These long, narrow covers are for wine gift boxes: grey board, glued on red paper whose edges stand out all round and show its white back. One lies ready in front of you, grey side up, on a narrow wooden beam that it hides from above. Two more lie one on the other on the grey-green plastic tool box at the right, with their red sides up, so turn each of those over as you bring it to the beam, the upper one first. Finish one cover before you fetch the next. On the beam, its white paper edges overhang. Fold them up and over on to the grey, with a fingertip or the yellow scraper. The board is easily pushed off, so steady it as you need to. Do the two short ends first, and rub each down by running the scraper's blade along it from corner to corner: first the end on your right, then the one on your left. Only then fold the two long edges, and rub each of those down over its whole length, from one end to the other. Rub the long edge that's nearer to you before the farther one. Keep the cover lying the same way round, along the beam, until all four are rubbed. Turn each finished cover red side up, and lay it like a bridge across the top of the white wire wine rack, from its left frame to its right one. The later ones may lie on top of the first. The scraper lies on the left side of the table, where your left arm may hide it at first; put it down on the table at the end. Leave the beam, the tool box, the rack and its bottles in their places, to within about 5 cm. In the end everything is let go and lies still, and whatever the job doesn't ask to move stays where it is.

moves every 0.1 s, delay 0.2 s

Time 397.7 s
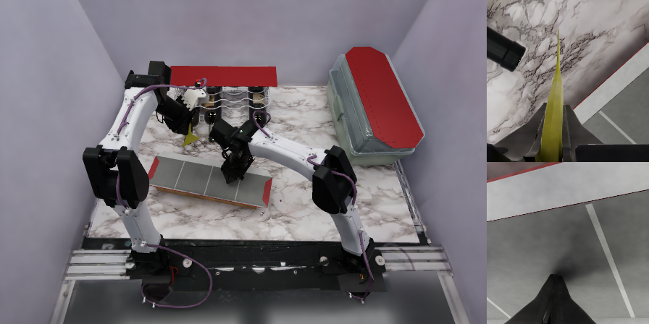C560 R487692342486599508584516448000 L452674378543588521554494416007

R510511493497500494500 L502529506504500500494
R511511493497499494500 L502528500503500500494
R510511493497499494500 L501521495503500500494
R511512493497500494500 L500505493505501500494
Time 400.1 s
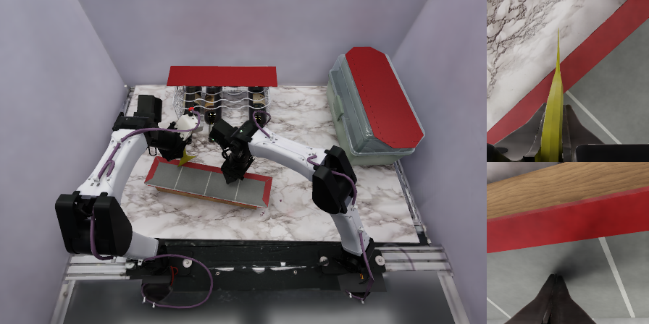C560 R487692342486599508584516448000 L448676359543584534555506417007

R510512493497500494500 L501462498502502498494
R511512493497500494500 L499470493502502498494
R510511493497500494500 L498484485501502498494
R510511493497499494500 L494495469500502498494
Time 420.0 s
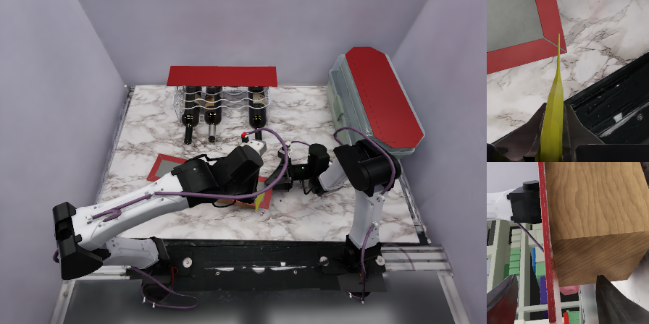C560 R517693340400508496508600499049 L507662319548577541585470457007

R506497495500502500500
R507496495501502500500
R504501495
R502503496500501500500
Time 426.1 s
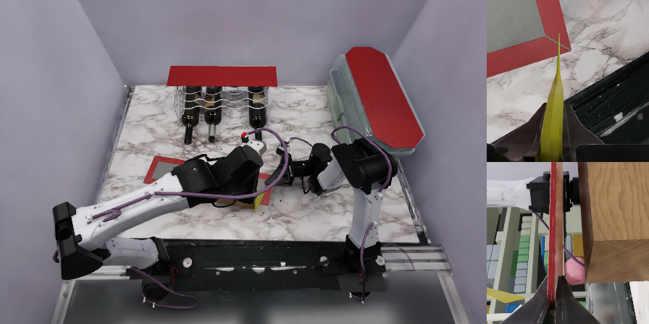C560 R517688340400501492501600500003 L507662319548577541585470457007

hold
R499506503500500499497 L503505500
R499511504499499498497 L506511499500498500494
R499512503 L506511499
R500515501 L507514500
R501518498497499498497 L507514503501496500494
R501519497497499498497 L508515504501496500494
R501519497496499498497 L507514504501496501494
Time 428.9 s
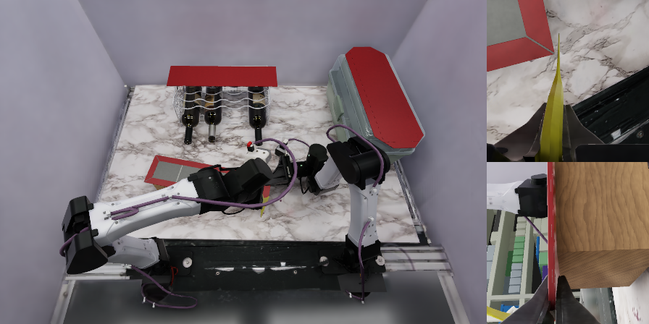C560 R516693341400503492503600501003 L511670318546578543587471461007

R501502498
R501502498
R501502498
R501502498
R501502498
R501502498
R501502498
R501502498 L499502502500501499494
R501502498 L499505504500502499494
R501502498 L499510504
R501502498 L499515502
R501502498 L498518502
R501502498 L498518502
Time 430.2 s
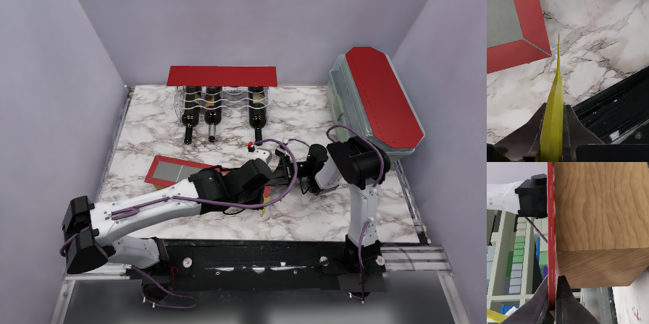C560 R516693341400503492502600501003 L512672318546577543587470460007

R501502498 L497519502500502501494
R501502498 L495520501499502503494
R501502498 L493518501499502504494
R501502498 L492517501499502505494
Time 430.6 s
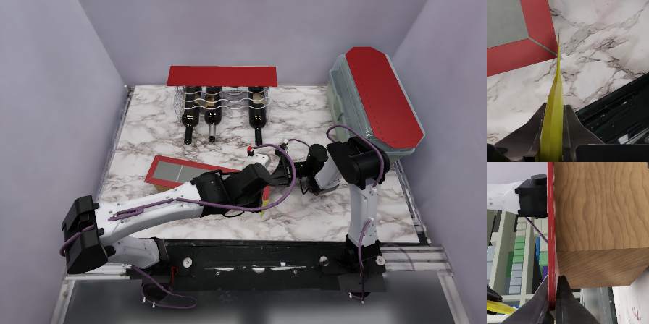C560 R516693341400503492502600501003 L511677318546578543587471460007

R501502499 L488516502499501505494
R501502498 L483515503499501506494
R501502498 L468515506499501506494
R501502498 L454515509499500506494
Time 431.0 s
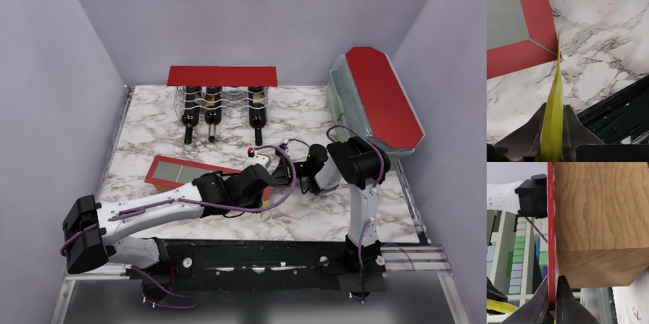C560 R516693341400503492502600501003 L512677318546578543587471460007

R501502498 L452515508500500507494
R501502498 L445515506499501509494
R501502498 L446515503498503509494
R501502498 L452515500498503509494
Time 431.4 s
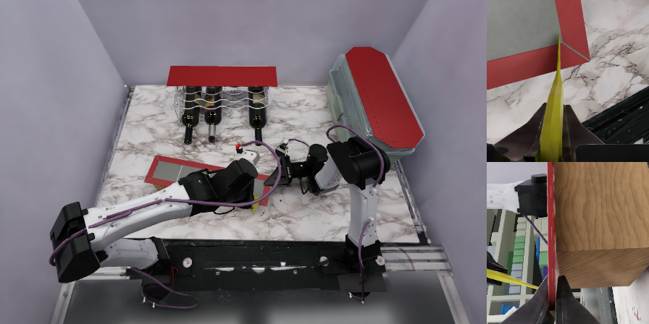C560 R516693341400503492502600501003 L503677322547576545587469462007

R501501499 L448515499497503509494
R501502499 L447516497497504509494
R501502498 L453516497496504508494
R500502498 L450516496496504508494
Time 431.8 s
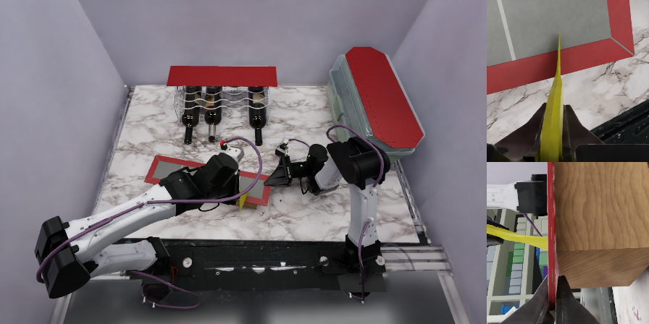C560 R516693341400503492502600501003 L492677326546576547588470463007

R500502498 L450516494495506508494
R501502499 L456516493495505507494
R501502499 L453516493495505508494
R501502499 L453516492495506507494
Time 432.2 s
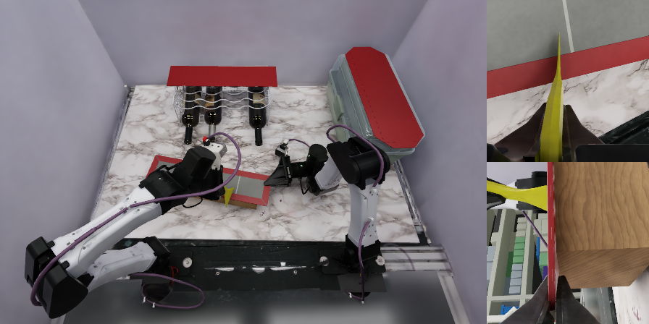C560 R516693341400503492502600501003 L479677329544576548589471465007

R501502498 L458516492494506507494
R500501498 L455516491494506506494
R500502498 L456516490494507506494
R501502499 L460516489494506506494
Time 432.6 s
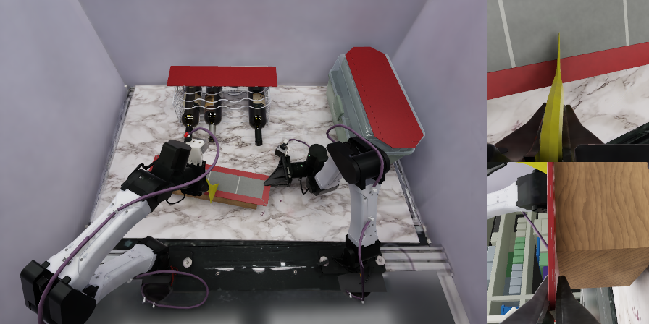C560 R516693341400503492502600501003 L468677332543576548589472465007

R501502499 L458516489494507506494
R501502499 L457515489494508507494
R500502499 L460515489494506506494
R500502498 L457514489494504507494
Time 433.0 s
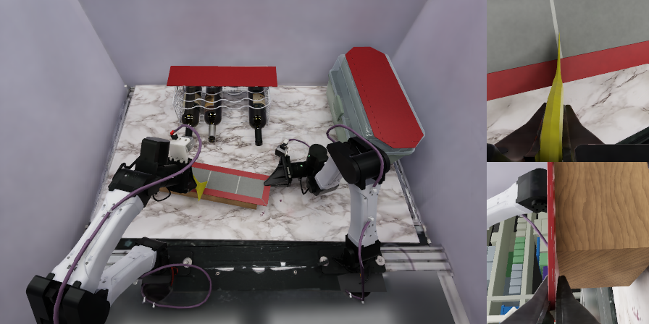C560 R516693341400503492502600501003 L457677334543576549589471465007

R501502499 L457513489494503506494
R501502499 L461513489494502506494
R501502499 L459512490494500505494
R501502499 L457512491494500506494
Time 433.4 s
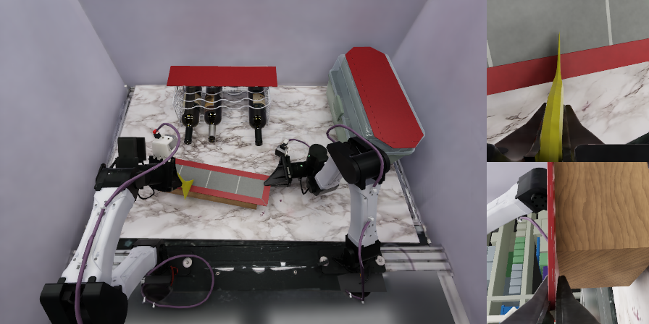C560 R516693341400503492502600501003 L445677335541576550591472468007

R500502498 L460513491494498506494
R500502498 L458512492494498506494
R501502498 L456512492495498506494
R501502499 L457513492495498507494
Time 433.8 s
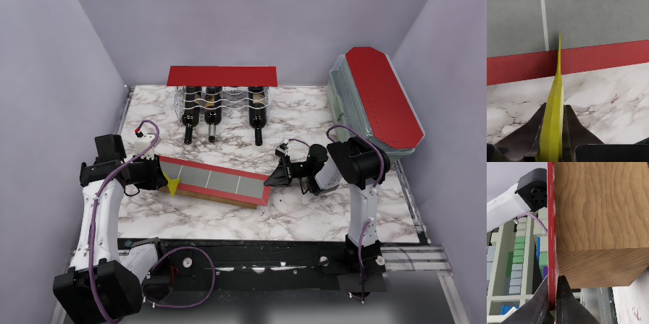C560 R516693341400503492502600501003 L436677336541576550591469472007

R501502499 L454512494495497507494
R501502498 L453512495495497507494
R500502498 L456512495496497509494
R500501499 L452512496496496509494
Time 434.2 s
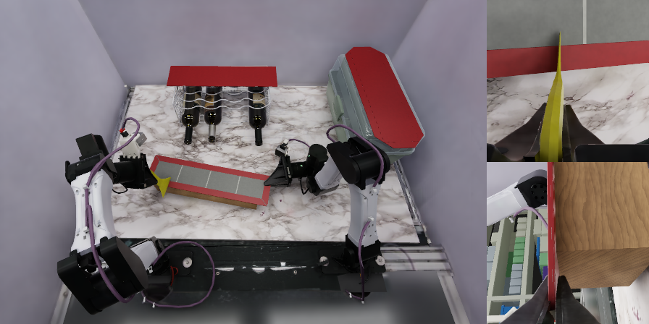C560 R516693341400503492502600501003 L426677337539576552592467479007

R501502499 L449511497497496510494
R501502499 L453512497496497510494
R501502499 L458511497497499510494
R500502499 L466511496497502510494
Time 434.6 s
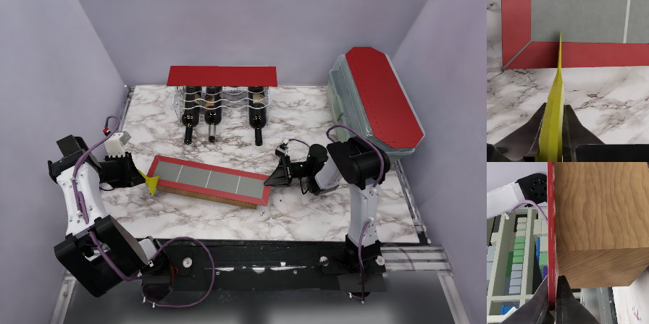C560 R516693341400503492502600501003 L415677339536576554593465487007

R500502498 L466511496497502511494
R501502498 L468511496497502510494
R501502499 L474510497498503509494
R501502499 L478508497499503508494
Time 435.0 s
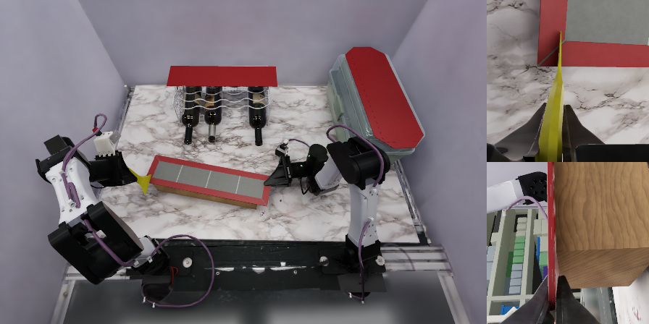C560 R516693341400503492502600501003 L411677339536576554593465488007

R501502499 L483497499501503506494
R500502498 L487487501503502504494
R500502498 L491479501502502504494
R501502499 L500473500502503501494
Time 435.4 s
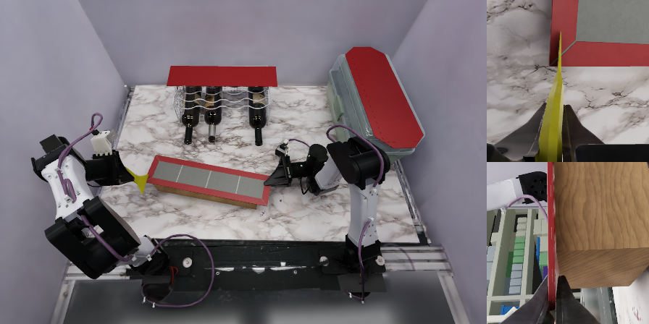C560 R516693341400503492502600501003 L407677340534577554594468487007

R501502499 L520475499500506499494
R501501499 L537480499499508497494
R500502498 L542487497498509496494
R500502498 L546488497498508496494
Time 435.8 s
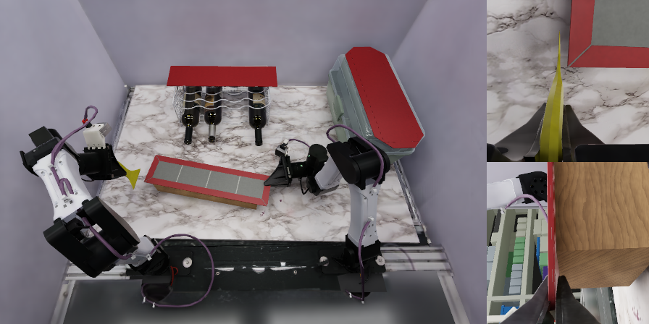C560 R516693341400503492502600501003 L407671342533578554594472482007

R501502499 L546490497498507497494
R501502499 L550493498498507497494
R501501499 L553496499497508496494
R500502498 L551499499497506496494
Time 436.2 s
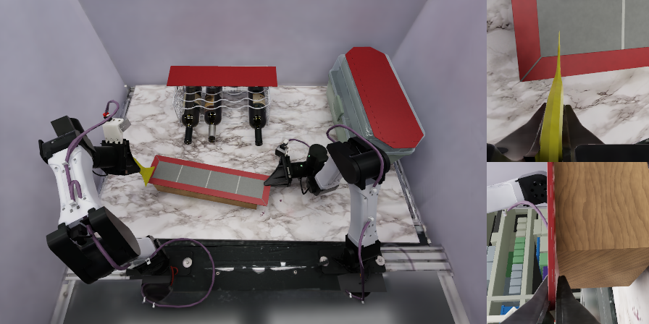C560 R516693341400503492502600501003 L421668344539578548592472471007

R500502498 L548500500497506497494
R501502499 L547501501497506497494
R501502499 L546499502498506498494
R501502499 L545499502499505498494
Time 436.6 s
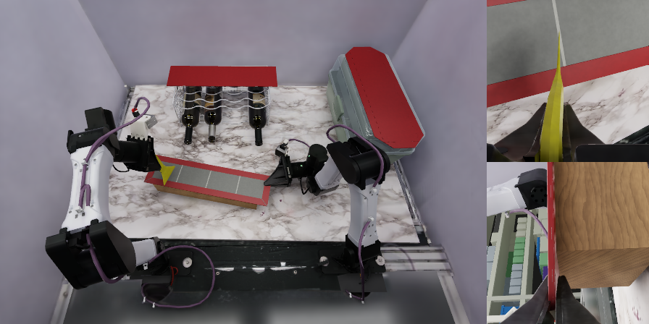C560 R516693341400503492502600501003 L437668345544579541588471462007

R500502498 L546499503498505498494
R500502498 L545499504498505498494
R501502499 L545500505498506498494
R501502499 L544500507498506498494
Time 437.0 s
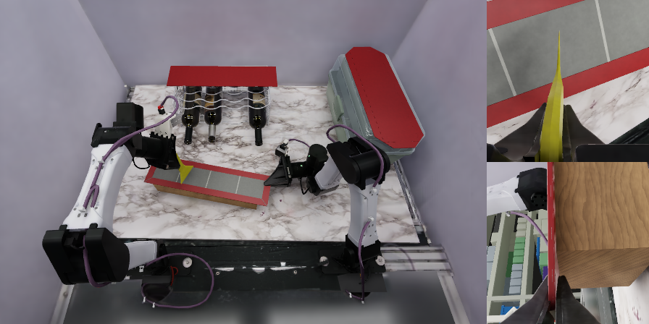C560 R516693341400503492502600501003 L452668346548580536584471453007

R501502499 L545497510499506498494
R500502498 L545493512500506497494
R500501498 L546491512501506497494
R501502499 L546492511500507497494
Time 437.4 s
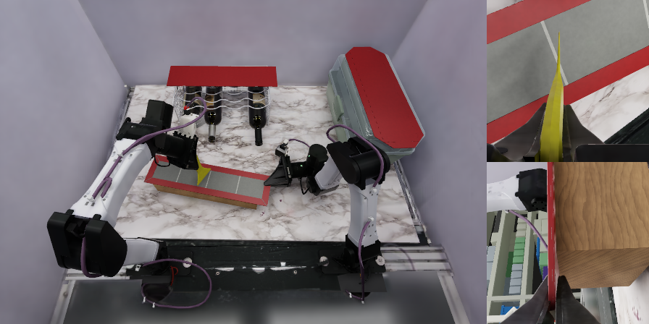C560 R516693341400503492502600501003 L466670347551582528579469447007

R501502499 L546492510500507498494
R501502499 L546493510500507498494
R500502498 L546493510500507498494
R500501498 L546493509500508498494
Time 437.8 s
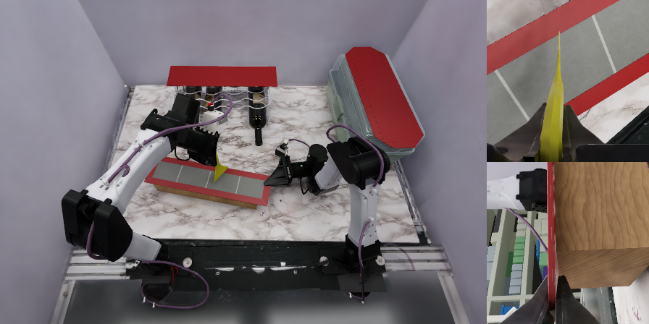C560 R516693341400503492502600501003 L481670349553582522573469440007

R501502499 L546493509499508498494
R501502499 L547493509499508498494
R501502499 L546494507499508498494
R500502498 L542497503498507498494
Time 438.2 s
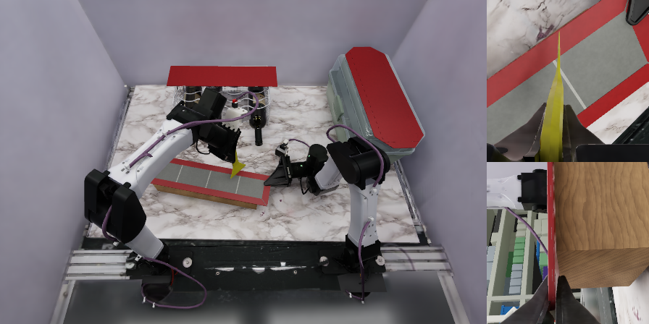C560 R516693341400503492502600501003 L496669352555582517567469433007

R500502498 L536499500497506499494
R501502499 L530500498497505499494
R501501499 L524499498497504499494
R501502499 L519498497497503499494
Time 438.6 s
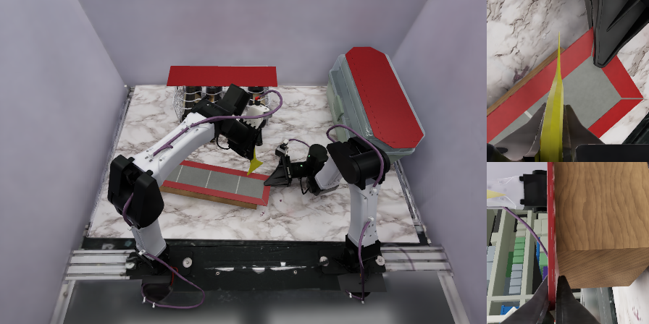C560 R516693341400503492502600501003 L509670354557581512561468428007

R500502498 L511496497
R500502498 L509497496
R501502499 L507499495
R501502499 L508500495
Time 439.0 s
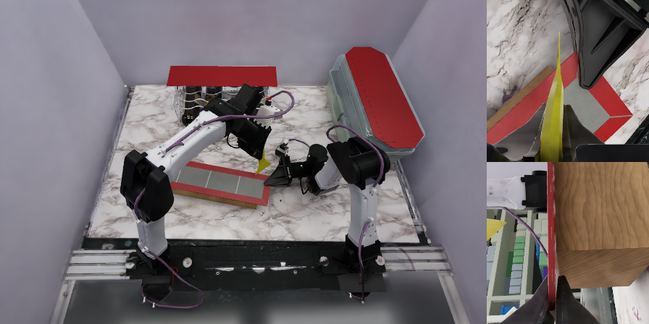C560 R516693341400503492502600501003 L514671354557581510559467426007

R501502499 L510500495
R500502498 L510500497
R500501498 L511498498
R501502498 L510497500
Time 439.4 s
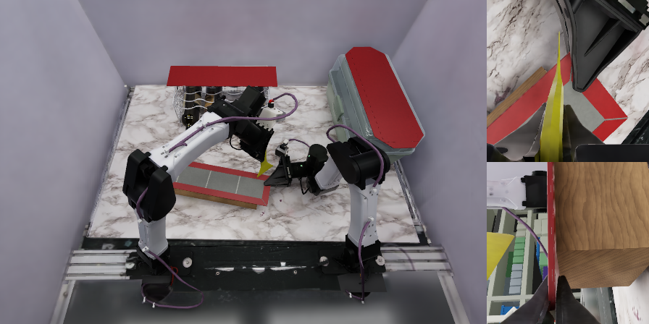C560 R516693341400503492502600501003 L516673353556582508560467427007

R501502499 L508495501
R501502499 L506494502
R501502499 L504494502
R500502498 L504494502
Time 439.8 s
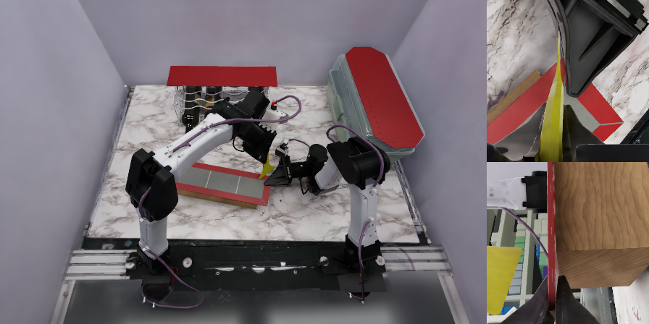C560 R516693341400503492502600501003 L517674352556583508560467427007

R500502498 L504494501
R501502499 L504494501
R501502499 L503496500
R501502499 L502498499
R500502498
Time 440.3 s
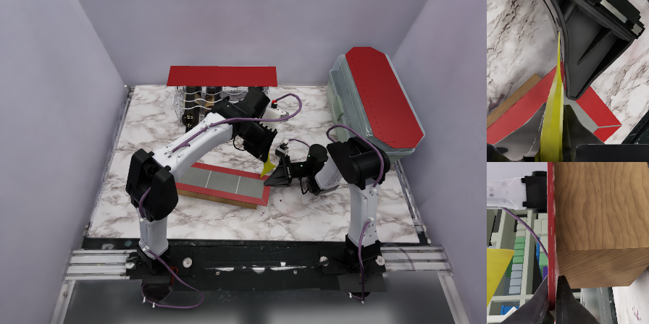C560 R516693341400503492502600501003 L518672353557582510560467427007

R500502498 L501500498
R501502499
R501502499
R501502499
R500502499
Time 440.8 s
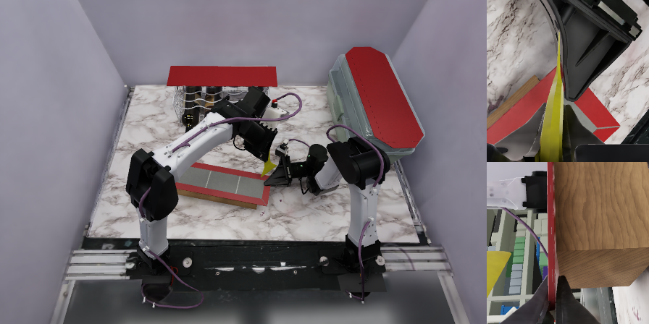C560 R516693341400503492502600501003 L518672353557581509559466427007

R500502498
R501502498
R501502499 L499505501
R501501499 L499510502
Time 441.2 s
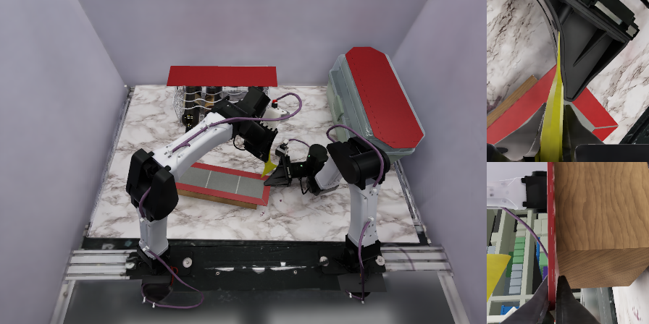C560 R516693341400503492502600501003 L518672353558581509559466427007

R501502499 L499515502
R501502499 L499521501
R500502498 L495527499499500503494
R500502498 L493532498498499505494
R500501498 L492534498498499507494
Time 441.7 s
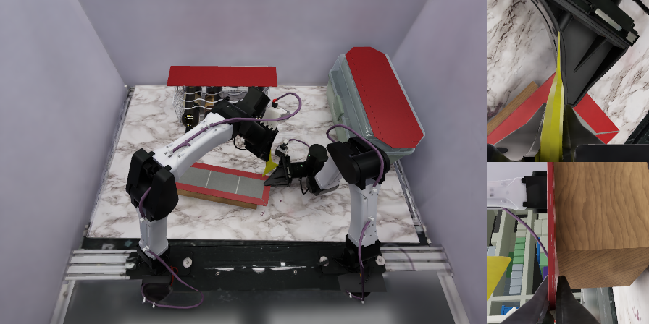C560 R516693341400503492503600500003 L519672354560580509558465427007

R501501499 L491536499497499509494
R501501499 L486536500497499509494
R501501499 L482536502498498510494
R500501498 L468536505498494510494
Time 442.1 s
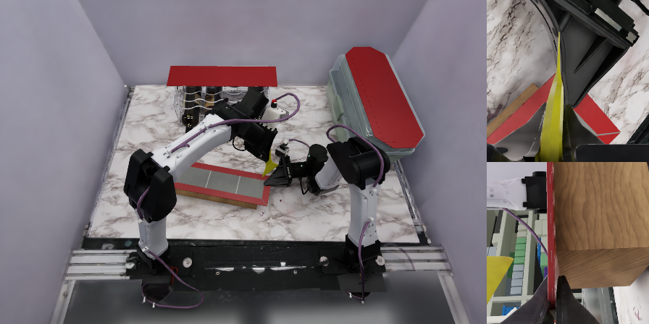C560 R516693341400503492503600500003 L519672354560579510558465426007

R500501498 L454535507498490511494
R501501499 L453535506498489511494
R501502499 L441534508497485514494
R501502499 L440522509498483511494
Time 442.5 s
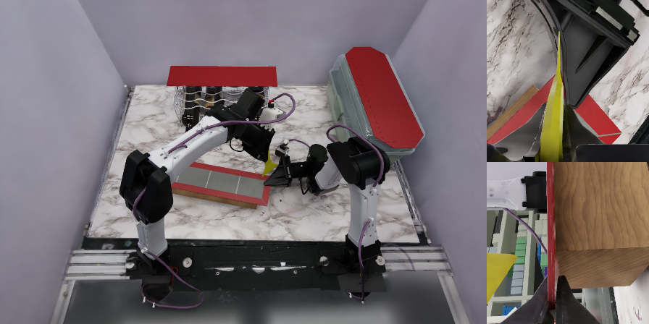C560 R516693341400503492503600500003 L514676354560579511561465429007

R500501498 L447515506500486510494
R500502498 L441514506500483511494
R500502498 L438515506500482511494
R501502499 L445514504500484511494
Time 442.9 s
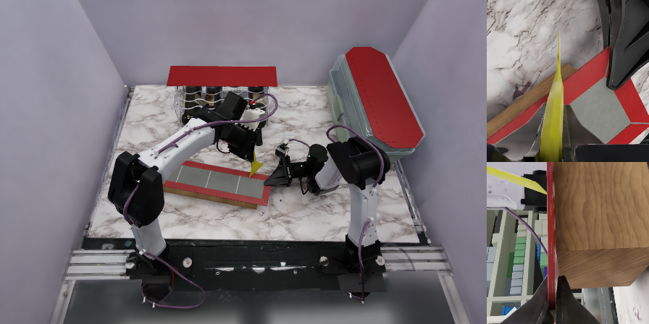C560 R516693341400503492503600500003 L504678357558580517569463437007

R501501499 L440514504499483511494
R501502499 L439514504499482511494
R500502498 L445514501499484511494
R500501498 L441514501499483511494
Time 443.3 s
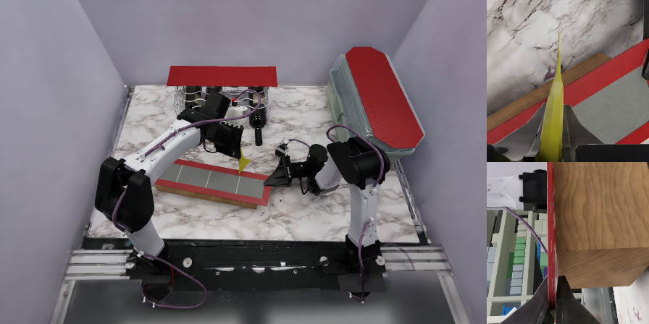C560 R516693341400503492503600500003 L493678360555580524577464447007

R500501499 L439514501499483511494
R501501499 L445514498498485510494
R501502499 L441514499498489511494
R501502499 L441514500498494510494
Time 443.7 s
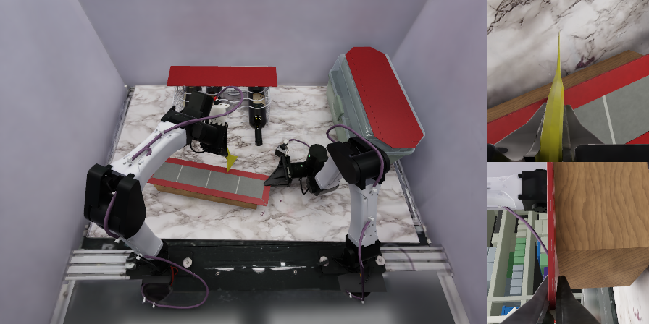C560 R516693341400503492503600500003 L481678363549581532584465459007

R500502498 L448514497498497510494
R500501498 L445514496498499510494
R500501498 L444513494497501510494
R501502499 L450513492497502510494
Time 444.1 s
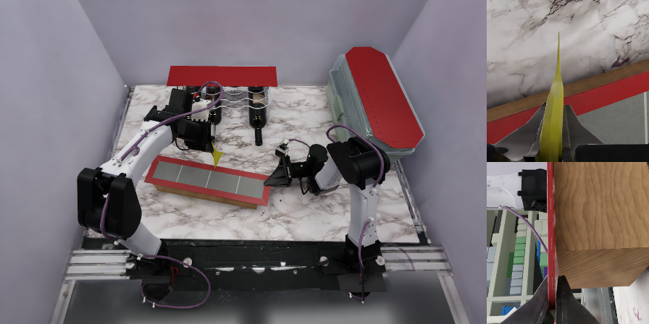C560 R516693341400503492503600500003 L470678366547581536587465465007

R501501499 L446513493497502511494
R500501499 L444513493497503511494
R500502499 L451513493496503511494
R500502499 L448514495496502510494
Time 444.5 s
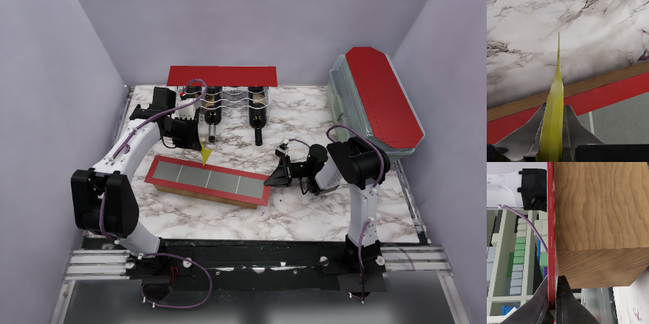C560 R516693341400503492503600500003 L459677368546581537587466465007

R501501499 L449514496495503509494
R501502499 L455514495495503508494
R501502499 L450514496495503508494
R500501498 L450514495496504508494
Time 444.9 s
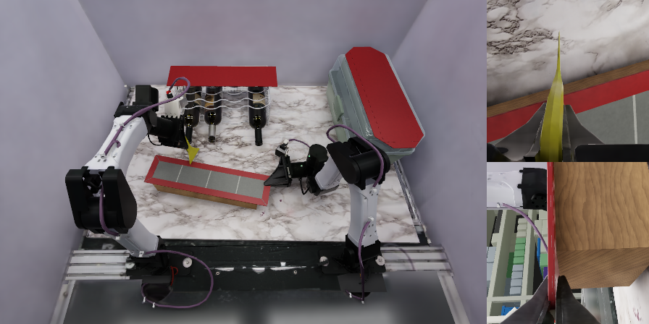C560 R516693341400503492503600500003 L447677370545581537588467466007

R500501498 L456514494496503508494
R500502498 L452514494495503508494
R501501499 L449514495495504508494
R501501499 L455514494495503508494
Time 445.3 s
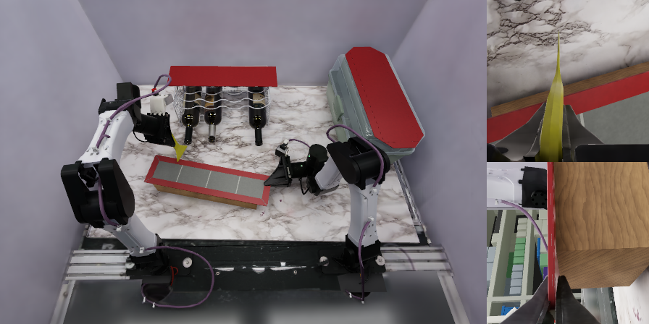C560 R516693341400503492503600500003 L437677372545581538588467465007

R501501499 L451514494495503507494
R500502498 L450514493495504507494
R500501498 L456514493495504507494
R500501498 L461515492495503507494
